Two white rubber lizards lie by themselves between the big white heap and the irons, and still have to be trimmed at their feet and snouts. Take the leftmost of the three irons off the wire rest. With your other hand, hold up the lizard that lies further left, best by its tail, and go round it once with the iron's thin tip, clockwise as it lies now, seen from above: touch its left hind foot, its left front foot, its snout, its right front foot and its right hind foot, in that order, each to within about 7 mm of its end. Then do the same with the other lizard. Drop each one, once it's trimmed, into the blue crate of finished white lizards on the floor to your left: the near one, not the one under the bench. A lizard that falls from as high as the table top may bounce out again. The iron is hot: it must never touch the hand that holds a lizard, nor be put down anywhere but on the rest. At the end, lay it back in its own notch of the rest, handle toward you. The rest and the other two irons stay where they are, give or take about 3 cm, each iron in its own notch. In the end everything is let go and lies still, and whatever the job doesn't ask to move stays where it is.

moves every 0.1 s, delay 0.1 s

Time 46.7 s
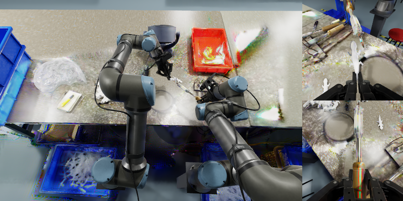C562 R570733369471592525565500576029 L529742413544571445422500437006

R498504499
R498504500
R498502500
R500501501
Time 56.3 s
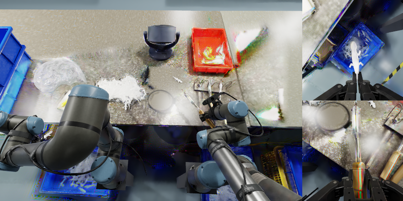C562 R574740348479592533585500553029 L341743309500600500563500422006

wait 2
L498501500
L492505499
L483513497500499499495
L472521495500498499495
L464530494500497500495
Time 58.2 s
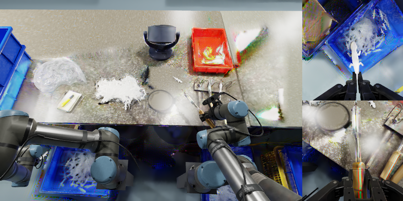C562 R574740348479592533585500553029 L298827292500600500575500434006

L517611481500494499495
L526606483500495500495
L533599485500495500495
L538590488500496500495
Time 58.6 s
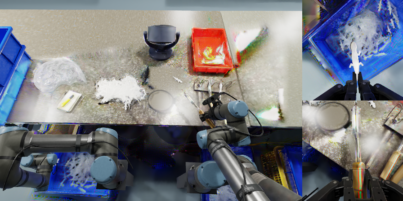C562 R574740348479592533585500553029 L304866286500600500579500439006

L540581491500496499495
L540570493500496499495
L538559494500496500495
L533546496
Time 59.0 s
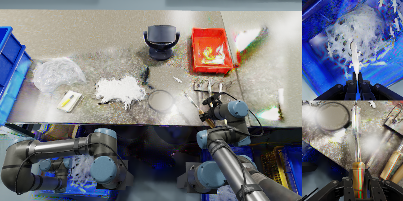C562 R574740348479592533585500553029 L319896282500600500583500444006

L526534498
L516520499
L508510499
L502503499
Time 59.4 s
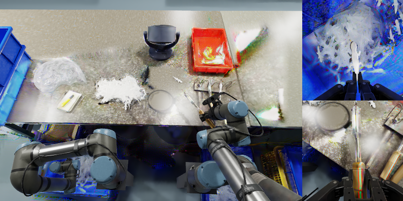C562 R574740348479592533585500553029 L326905282500600500583500445006

hold
hold
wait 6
L501499500500499500535
L500498500500499500535
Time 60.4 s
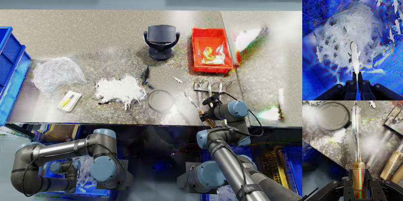C562 R574740348479592533585500553029 L326905282500600500583500445006

L500494500500499500535
L498490500500500500522
L498491500500500500509
L498496500
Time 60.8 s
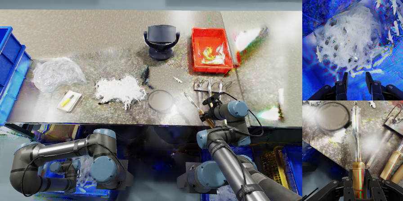C562 R574740348479592533585500553029 L327903282500600500584500445041

L498499500
L498499500
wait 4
L497497500
L491489500
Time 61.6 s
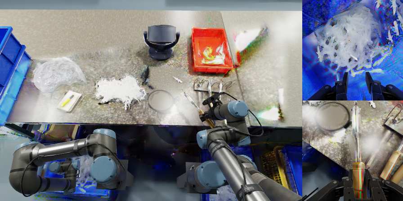C562 R574740348479592533585500553029 L326903282500600500584500445040

L482477501
L473464502
L465452504500501500500
L461440505
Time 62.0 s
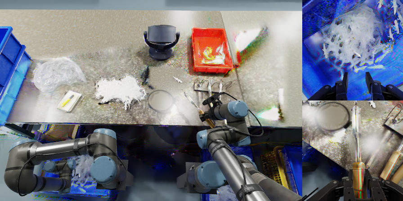C562 R574740348479592533585500553029 L319894282500600500584500445040

L458427507500502500500
L459416509
L462406512
L467398514500501500500
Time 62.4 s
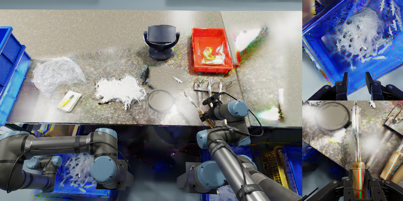C562 R574740348479592533585500553029 L304867285500600500583500444040

L475391517
L483386519500502500500
L494383521
L504383522500502500500
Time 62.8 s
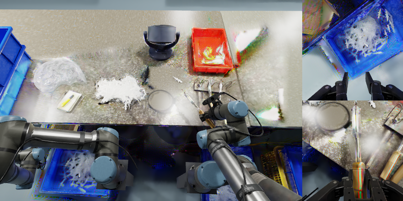C562 R574740348479592533585500553029 L296828291500600500582500443040

L516385523
L525388522500502501500
L535394521
L541402520500502500500
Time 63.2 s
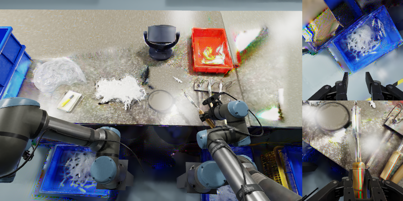C562 R574740348479592533585500553029 L302786299500600500581500441040

L548411519
L551421516500502500500
L553431513
L551441511
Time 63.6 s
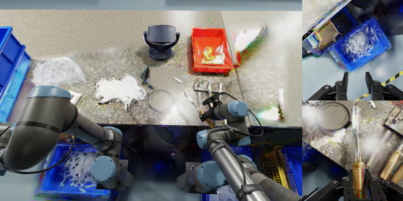C562 R574740348479592533585500553029 L319754305500600500580500440040

L548452509
L543462507500501500500
L536471505
L527480504
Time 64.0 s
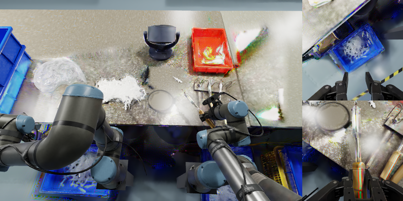C562 R574740348479592533585500553029 L337736308500600500579500439040

L517488502
L508496501
L503500500
hold
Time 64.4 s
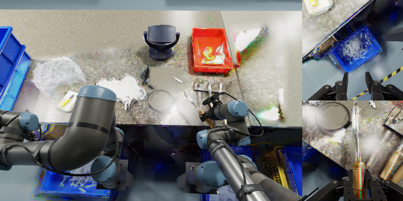C562 R574740348479592533585500553029 L341732309500600500579500439040

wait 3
L499500503500501500500
L498500512500503500500
L497499525500507500500
L497498540500510500500
L498498553500513500500
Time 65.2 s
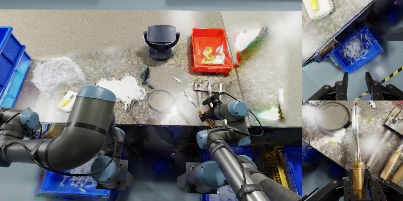C562 R574740348479592533585500553029 L341732314500600500576500435040

L502498567500515500500
L507499580500518500500
L515500593500520500500
L525503603500522499500
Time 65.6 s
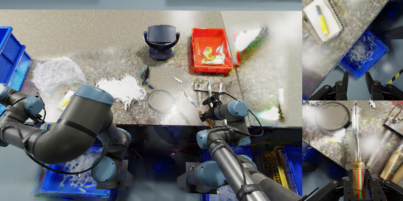C562 R574740348479592533585500553029 L342732339500600500561501421040

L539505612500524499500
L553507618500525500500
L570510621500526500500
L587513621499527500500
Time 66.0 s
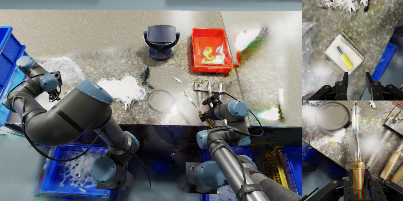C562 R574740348479592533585500553029 L358733380500600500535500406040

L605516618499528500500
L572511573500518500500
L582513567500518500500
L602516568500520500500
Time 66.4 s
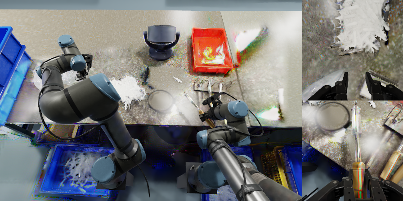C562 R574740348479592533585500553029 L389738415500600500506500400040

L593514561500518500500
L598517549500517500500
L615519546500519500500
L605517541500518500500
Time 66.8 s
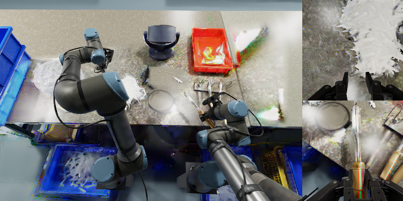C562 R574740348479592533585500553029 L431745439500600500479500402040

L605517529500517500500
L617520521500518500500
L606518518500516500500
L599518508499514500500
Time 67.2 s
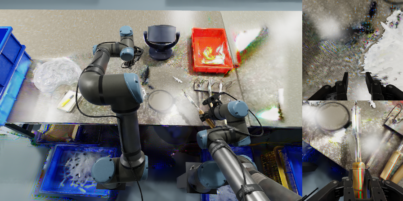C562 R574740348479592533585500553029 L467750447500600500460500408040

L606520501499515500500
L642526495500520500500
L625524486500517500500
L605521482500514500500
